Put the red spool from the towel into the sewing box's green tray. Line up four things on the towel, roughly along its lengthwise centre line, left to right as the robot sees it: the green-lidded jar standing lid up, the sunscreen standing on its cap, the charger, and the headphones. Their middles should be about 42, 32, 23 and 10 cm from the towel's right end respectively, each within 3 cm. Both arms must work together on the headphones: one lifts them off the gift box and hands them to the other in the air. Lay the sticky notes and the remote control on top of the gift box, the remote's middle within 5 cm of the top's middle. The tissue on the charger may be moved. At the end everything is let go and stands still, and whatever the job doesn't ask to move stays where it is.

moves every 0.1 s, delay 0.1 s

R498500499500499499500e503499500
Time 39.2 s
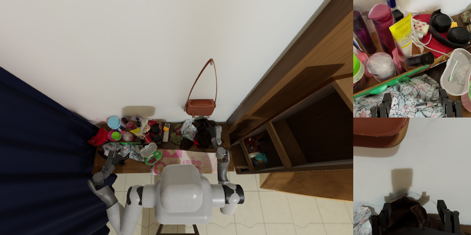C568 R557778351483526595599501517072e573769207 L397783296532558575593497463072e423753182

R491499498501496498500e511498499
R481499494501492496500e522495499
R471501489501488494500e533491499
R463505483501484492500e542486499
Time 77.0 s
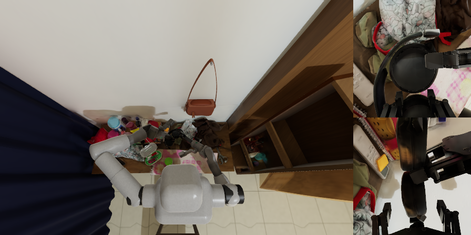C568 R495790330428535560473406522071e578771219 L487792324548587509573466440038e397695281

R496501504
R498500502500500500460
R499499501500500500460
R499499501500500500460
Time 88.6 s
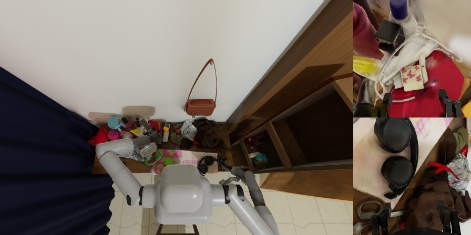C568 R571805277445571545446429545072e606720177 L434799344461578548577499564071e398706283

L500502498
hold
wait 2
L497506501
L496510503500498500500
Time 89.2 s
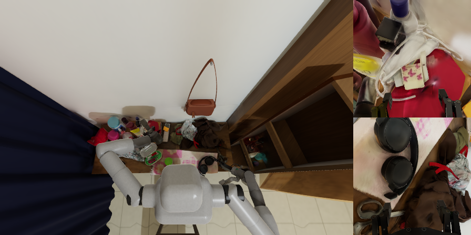C568 R571805277445571545446429545072e606720177 L434800343460579547576500565071e399706283

L495513504
L496513504
L495513504
L496514504e500513498
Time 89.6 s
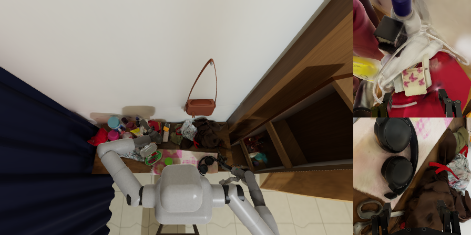C568 R571805277445571545446429545072e606720177 L432804345459578547575499566071e399709283

L496514504e499515498
L495514503
L495510503
L497507503
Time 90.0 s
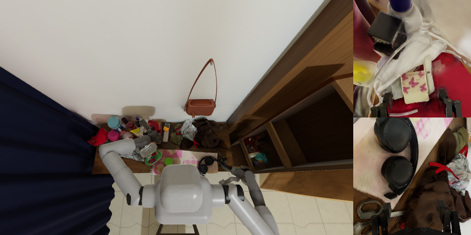C568 R571805277445571545446429545072e606720177 L430810347459579547575500566071e399713283

L499504502500500500491
L501502501500500500491
L501500500500500500482
L501500500500500500482
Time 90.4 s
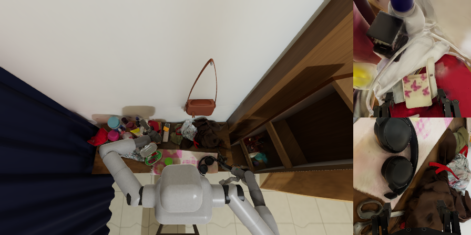C568 R571805277445571545446429545072e606720177 L429811347459578547575500566066e400714283

L501500500500500500482
L501500500500500500491
L501500500500500500491
L500493500500500500491
